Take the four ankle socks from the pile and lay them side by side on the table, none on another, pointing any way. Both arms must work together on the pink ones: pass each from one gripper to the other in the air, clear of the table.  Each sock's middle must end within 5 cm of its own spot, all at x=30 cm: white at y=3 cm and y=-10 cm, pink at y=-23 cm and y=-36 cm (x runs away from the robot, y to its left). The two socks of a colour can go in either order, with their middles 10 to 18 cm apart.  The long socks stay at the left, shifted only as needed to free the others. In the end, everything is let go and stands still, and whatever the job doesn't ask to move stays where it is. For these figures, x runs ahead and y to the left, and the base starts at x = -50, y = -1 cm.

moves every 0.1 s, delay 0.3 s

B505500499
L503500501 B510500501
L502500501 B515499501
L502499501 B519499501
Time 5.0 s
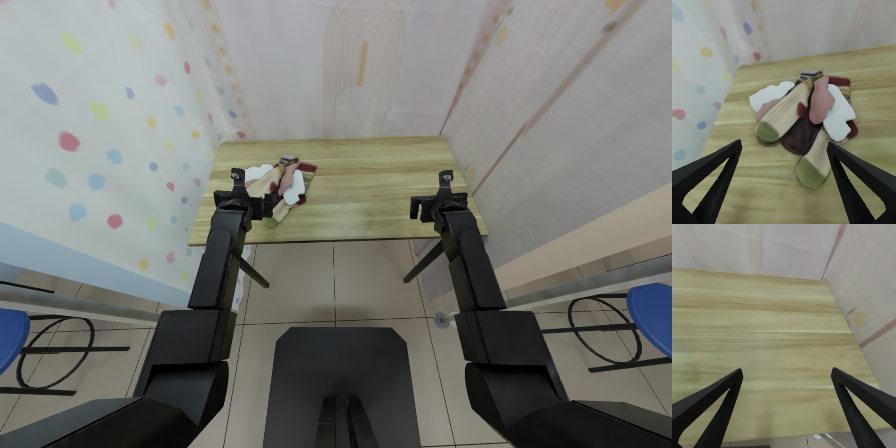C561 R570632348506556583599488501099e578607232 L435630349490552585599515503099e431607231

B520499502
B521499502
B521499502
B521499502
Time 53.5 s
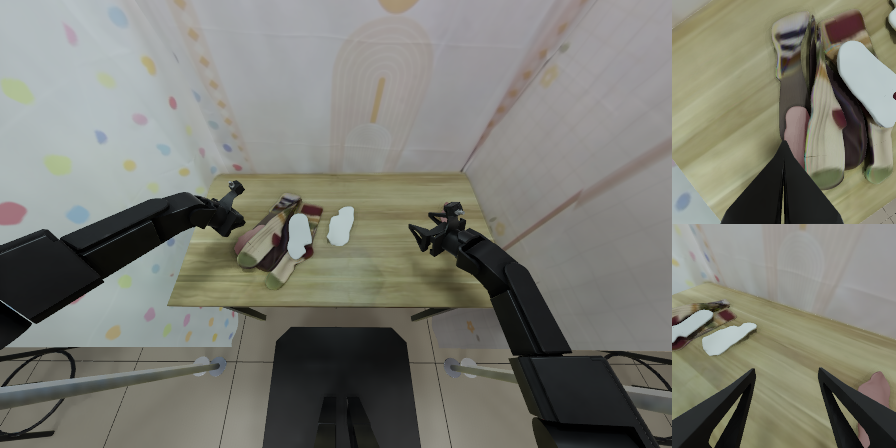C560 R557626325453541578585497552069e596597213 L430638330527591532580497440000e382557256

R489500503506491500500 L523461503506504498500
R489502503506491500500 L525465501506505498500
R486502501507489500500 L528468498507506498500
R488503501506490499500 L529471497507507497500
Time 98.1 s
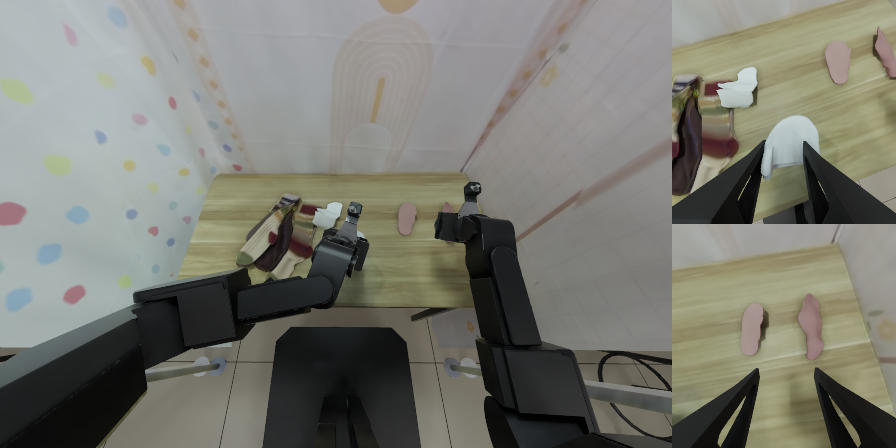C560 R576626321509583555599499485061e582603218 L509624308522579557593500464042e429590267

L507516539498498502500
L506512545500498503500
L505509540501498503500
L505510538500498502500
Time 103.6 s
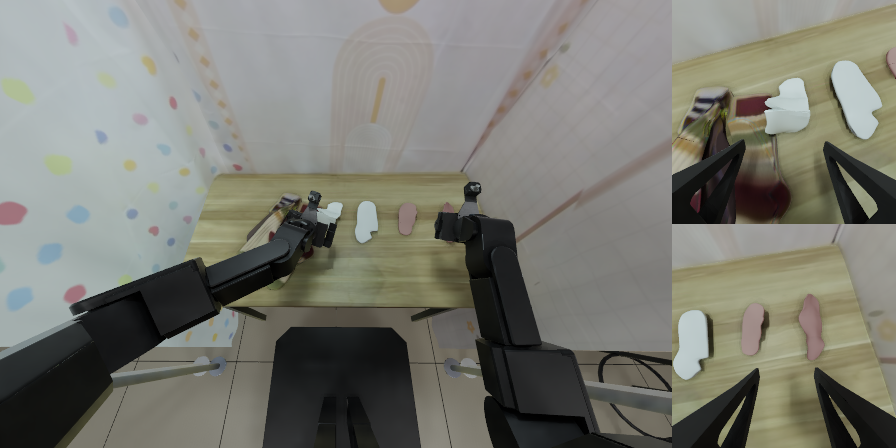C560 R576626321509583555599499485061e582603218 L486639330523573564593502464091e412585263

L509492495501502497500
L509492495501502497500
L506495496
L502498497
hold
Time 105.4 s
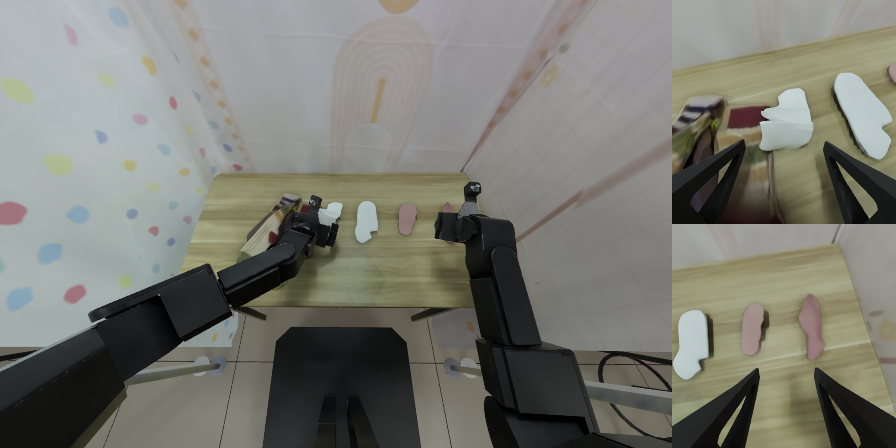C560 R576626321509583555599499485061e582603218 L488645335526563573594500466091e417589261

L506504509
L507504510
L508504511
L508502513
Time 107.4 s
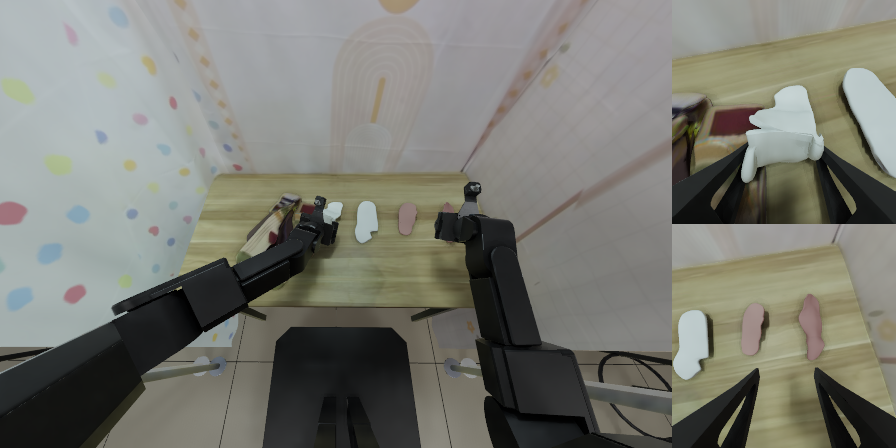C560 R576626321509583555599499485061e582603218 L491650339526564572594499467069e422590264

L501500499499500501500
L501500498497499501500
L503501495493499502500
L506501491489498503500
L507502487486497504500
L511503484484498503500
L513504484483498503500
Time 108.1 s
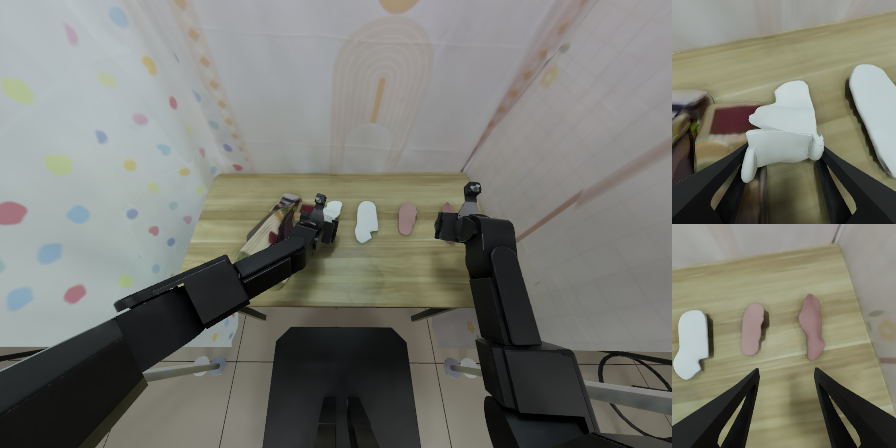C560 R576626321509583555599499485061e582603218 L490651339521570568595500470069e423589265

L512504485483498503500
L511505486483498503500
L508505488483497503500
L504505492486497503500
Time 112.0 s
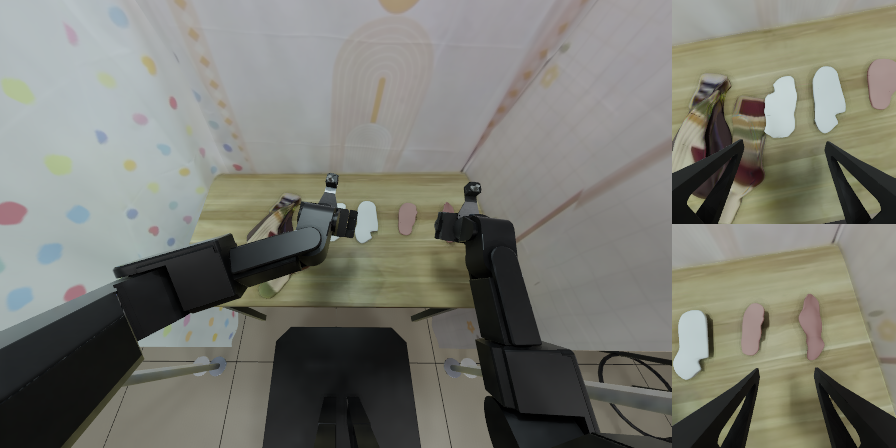C560 R576626321509583555599499485061e582603218 L496625325511585551598500479094e424582276

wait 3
R485502504500495500495 L494504505499502500495
R470505507499491501495 L488507509498503501495
R462506509499489501493 L481510511497501502500
R461506512500489501490 L481511513498502502494
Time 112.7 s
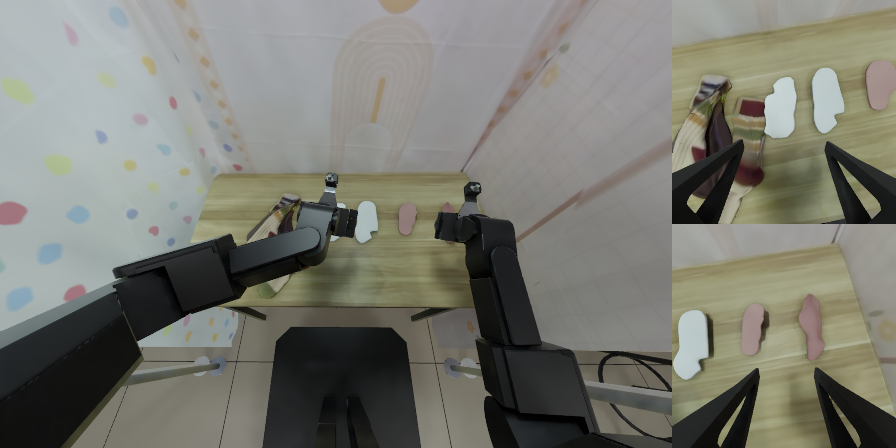C560 R576626321509583556599499486060e582603218 L497624325513584552598499478094e423582275

R459506512500489501490 L480512516498502502495
R461507510500489501494 L478512516498501502500
R461506511500489500490 L478511517498501502494
R461506511499489500490 L478510517498501502495
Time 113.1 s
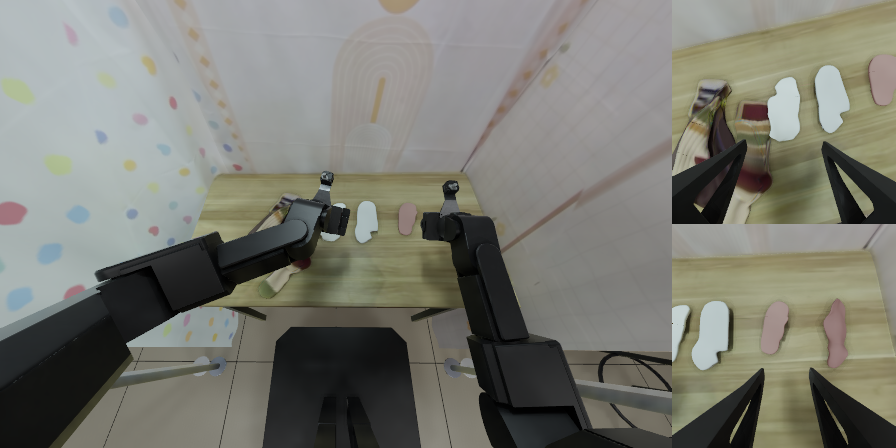C560 R564628323501583556600499500047e581603221 L493626328516585549596498472086e418581274

R460506512500489501495 L478510518498501502500
R460506512500489501491 L478509520499501502493
R460508510499489500495 L478507522499501502495
R460506511500489500495 L478505522499501502500
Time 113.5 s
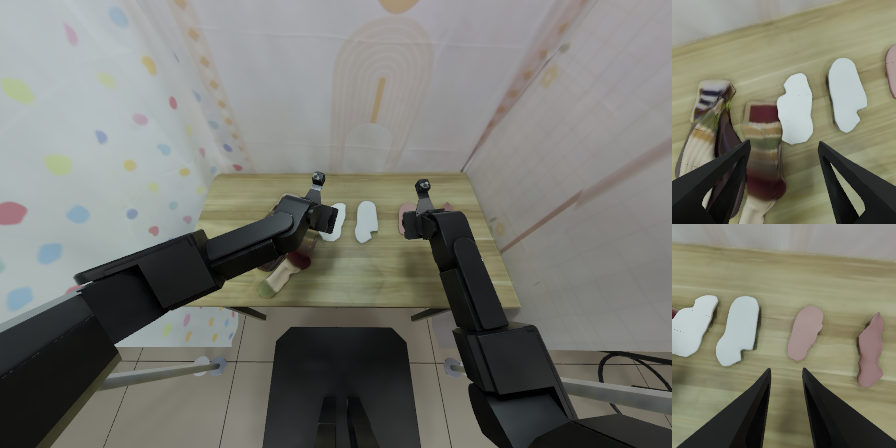C560 R550630327492583555599499515034e578604226 L487631331518587546595498467078e414579273

R460506511500489500490 L477505522499500503494
R461507511499489500495 L477506522499501502495
R462507511499489500495 L478506521499501502495
R461509511500489501491 L475506522499500503493
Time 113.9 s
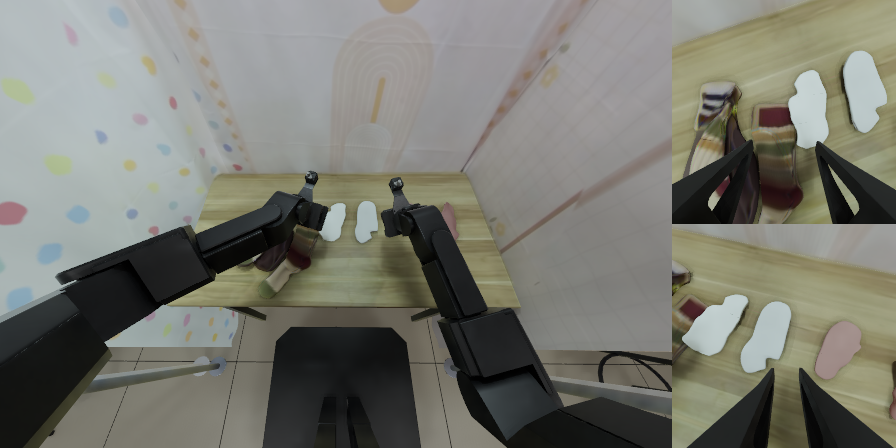C560 R536633330483583554595500530024e575604233 L481635335519588543593498463071e410576273

R461512511500488501495 L476506523499501502495
R465513509499489500496 L478505522499501502500
R467514509498490500500 L482501517
R468514509499491500500 L489498512
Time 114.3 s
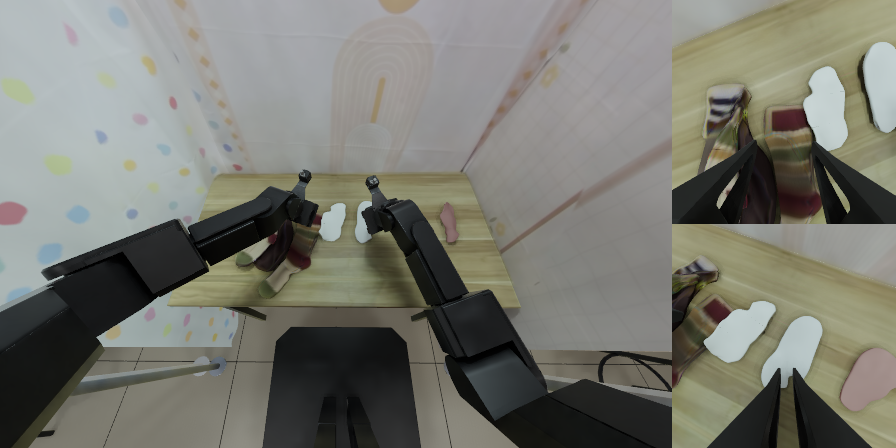C560 R523635334475582551590500544011e571603240 L475638339520589540591498458062e408574274

R470514508499492500500 L496497509
R481509504499494500500 L497496509
R486508504499495500495 L497496509
R487507506500496500495 L498497507
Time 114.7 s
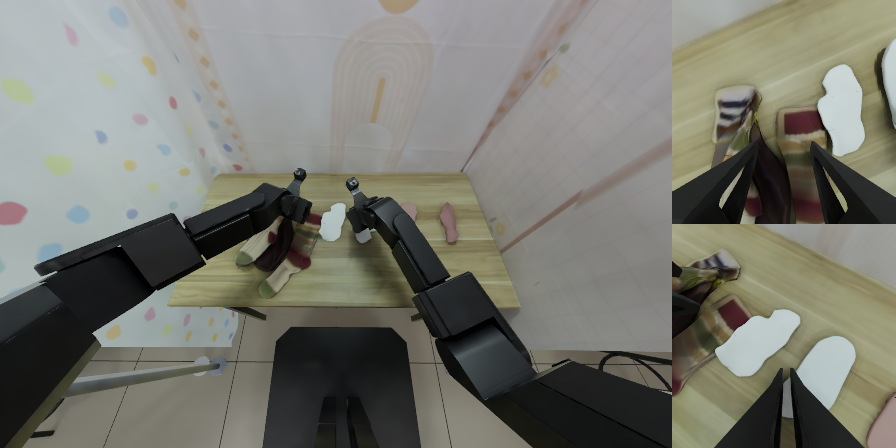C560 R511640337469582547583500556008e568602248 L471640342519590539590500457060e407572275

R485507506499496500500 L499499503
R484505504499496500500
R486504504500496500500e498495514
R488503503500497500500e500495513
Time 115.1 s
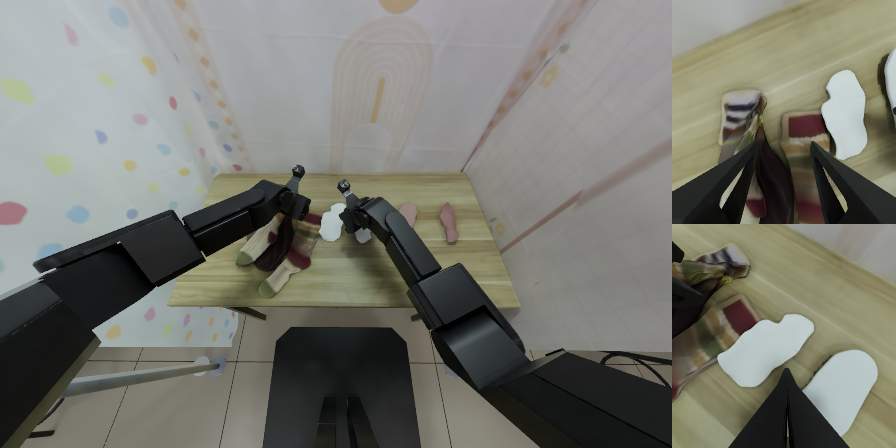C560 R507644339466583544580500560000e566601252 L470639344518590540591500458060e407571276

R491503504500497500500
R494504505500498500500
R494505504499498499500
R494503502
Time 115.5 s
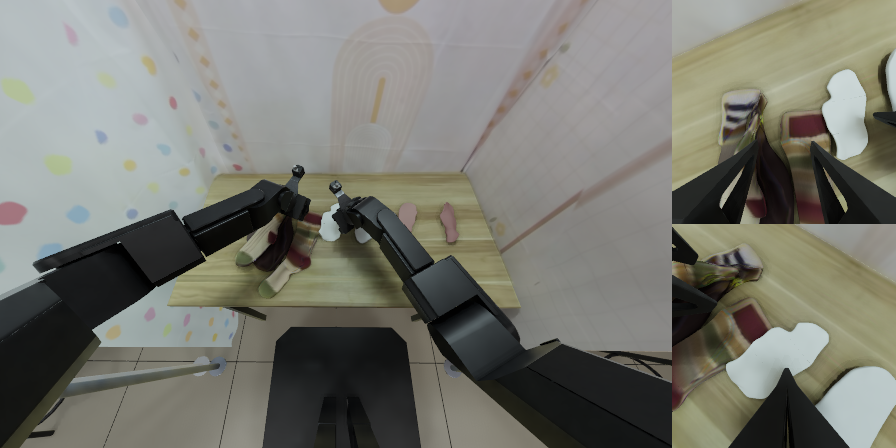C560 R502645340463582543577501564000e565600256 L470639344518590539591500459060e407571276

R496500502
R495498502
R495498502
R495498502
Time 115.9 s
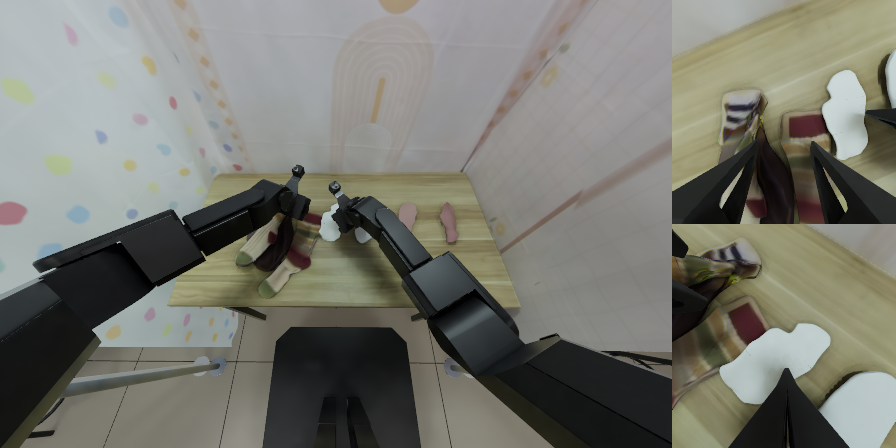C560 R502647340464583542576500565000e565599257 L470639344518590540591500459060e407571276

R495498502
R496498501
R497499500
hold
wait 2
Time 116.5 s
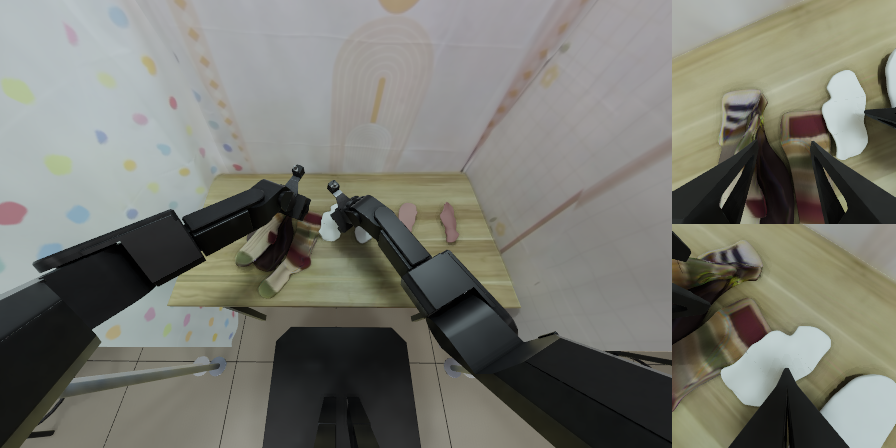C560 R501647341463583542575500566000e565599258 L470639344518590540591500459060e407571276

R499501500 L501503501500500500495
R500503500 L501506501499500500495
R500504500 L499508501498499501490
R500505501 L502508501498500500490
R500504501 L506507501499500500493
R500504500 L506508501499500500490
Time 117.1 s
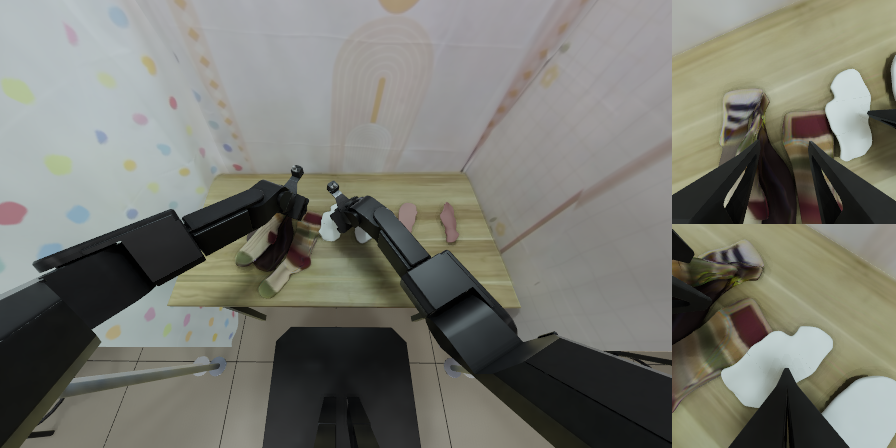C560 R501648341463583542575501566000e565599258 L469640345517590539591500459054e408571276

R500504500 L507508500498501500490
R501504500 L506509500498501501490
R501504500501499500500e505497504 L506508500498500501495
R501504501e505497505 L506508499
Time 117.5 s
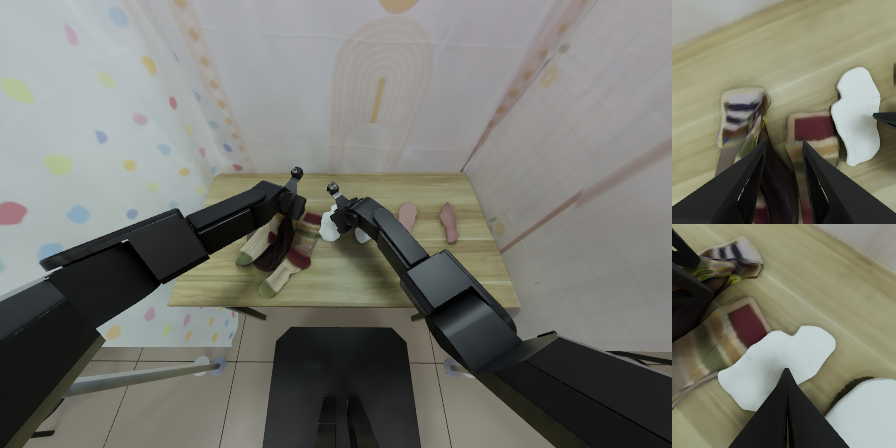C560 R500649341463583542575501566000e564598259 L468643345517591538592500460039e409572277

R504505501 L506508500499501500494
R511507503 L506509500499501500495
R510507502 L506509500
R509506502 L507508500
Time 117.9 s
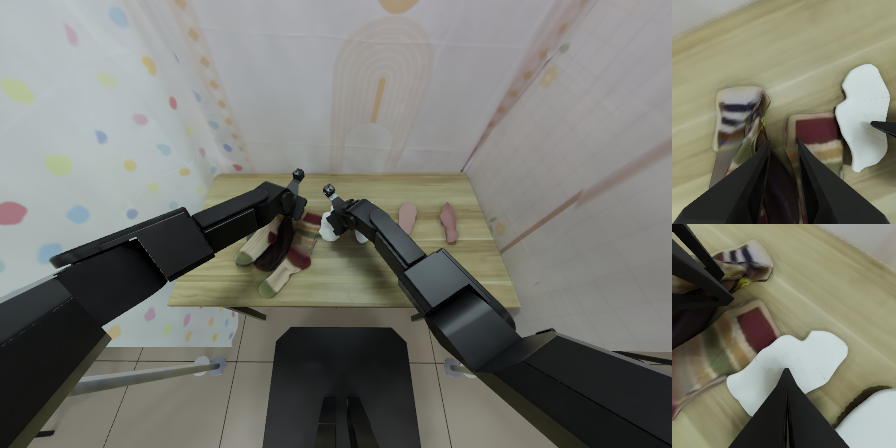C560 R497650340460582541574502567000e564598260 L469646346516592536592500460030e411572278

R509506501 L507508500
R509508501 L507508500
R509509500 L507509500
R509511499 L507506499
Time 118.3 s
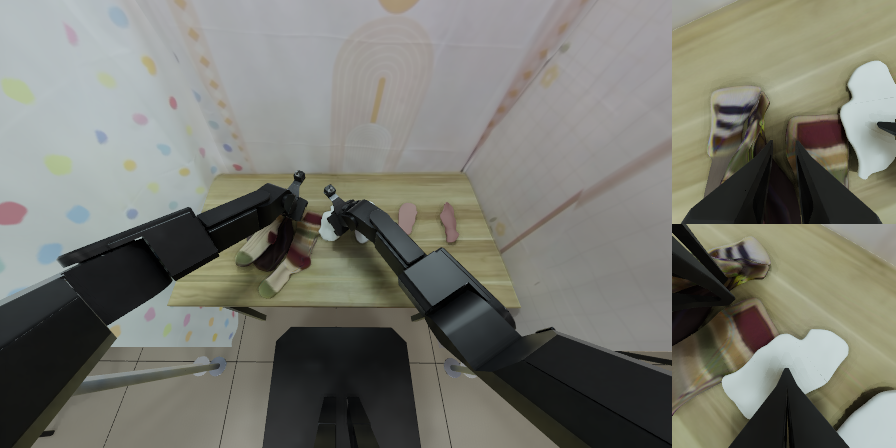C560 R497651341460582542574502567000e564598260 L469648347516592536592500460026e412573278

R509513498 L506503498
R500500500500500500500 L500500500
R500500500 L500500500500500500500
R502501500
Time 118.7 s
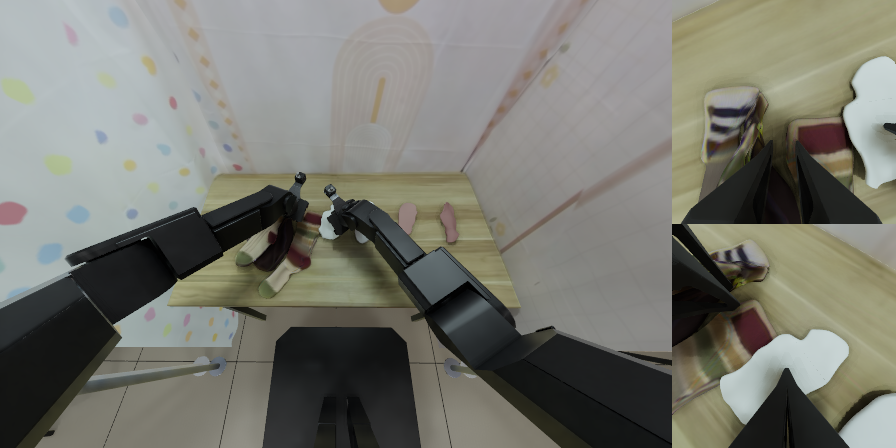C560 R497651342459581543574502567000e564597260 L469651347515592536592500460026e414573279

R503501500
R503501500
R503501500
R503501500 L501503499
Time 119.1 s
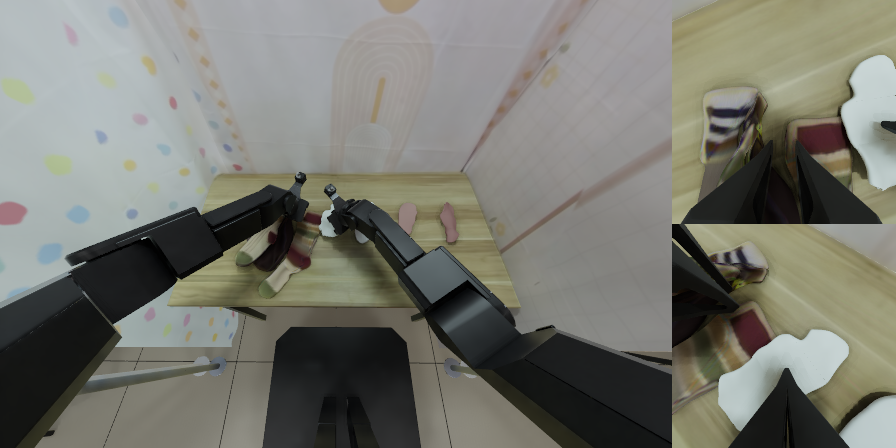C560 R497651342459581543574502567000e564597261 L469650347516592535592499460026e414573279

R503501500 L503505498499501501500
R502501500 L504506497
R502501500 L506507497
R502501500 L509506497
L508507497
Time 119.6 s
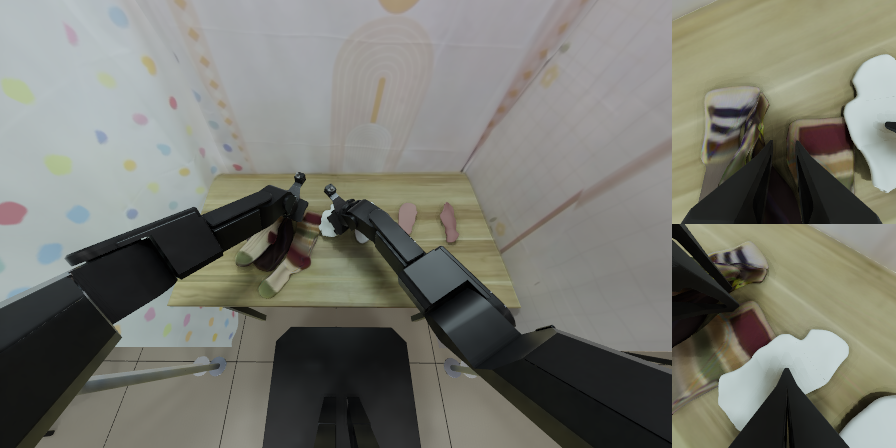C560 R497651342459581543574502567000e564597261 L468651347515592535592500460026e414573279

L507508497
L505509496
L505509496
L505508495498501500474
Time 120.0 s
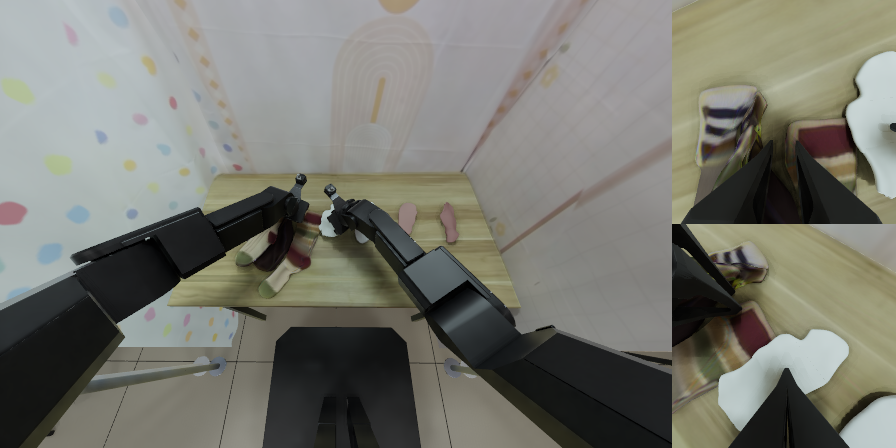C560 R497651342459581543574502567000e564597261 L469653347515592535592500460026e415574279

L500500500500500500474
L500500500500500500487
L499501499500500500492
L501501498500500500492
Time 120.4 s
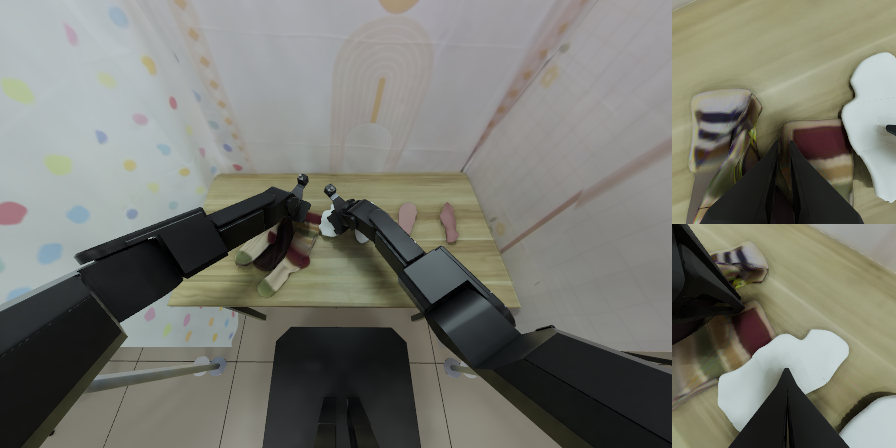C560 R497651342459581543574502567000e564597261 L471653348517592535591499459011e416574280

L500501499499500500492
L498500501
L494498505499500501492
L491498507
L491498509499499501492
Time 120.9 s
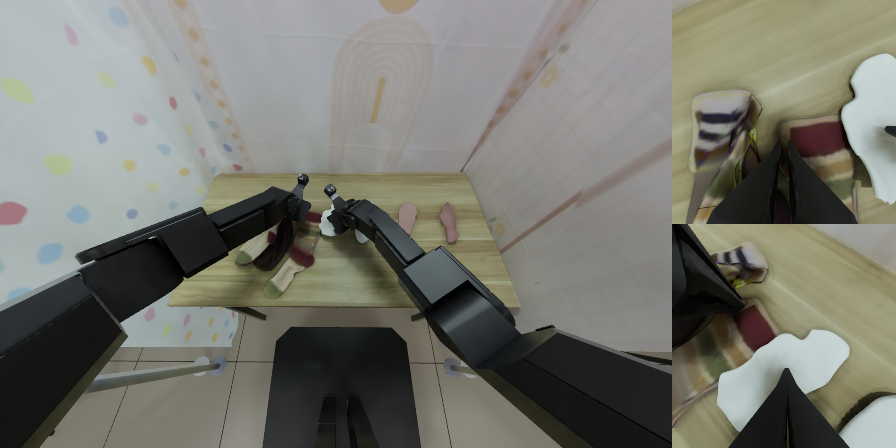C560 R497651342459581543574502567000e564597261 L471653348517592535591499459008e416574280

L490500508
L490501509
L493501505499499500514
L496501503499499500514
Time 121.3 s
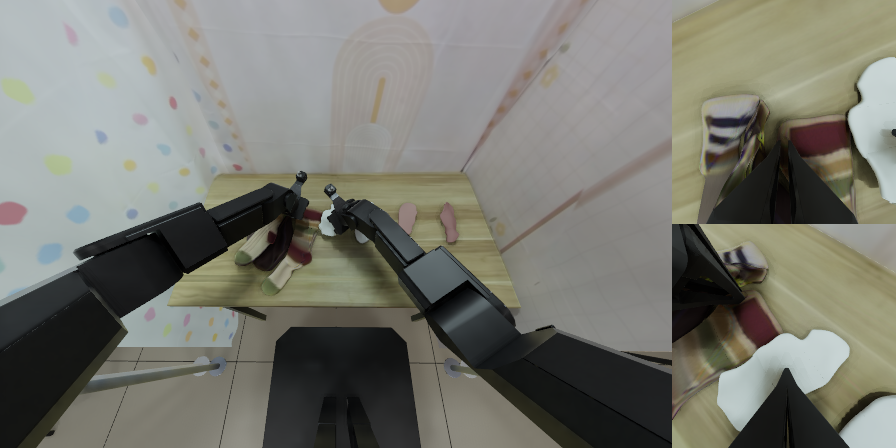C560 R497651342459581543574502567000e564597261 L469652350516593534591500458008e416573281

L500500501500500499512
hold
hold
hold
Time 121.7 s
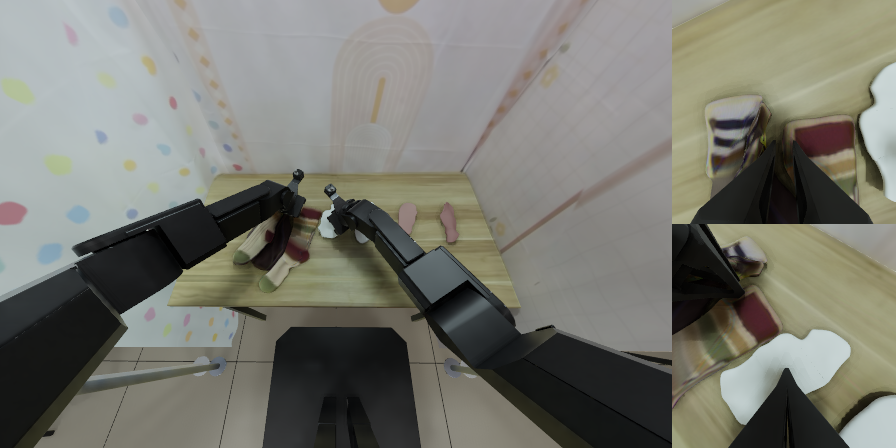C560 R497651342459581543574502567000e564597261 L466653352515593534591500459020e416572282

hold
R500489500
R500479500500501498500
R500469501501502499506 L500490499499500500510
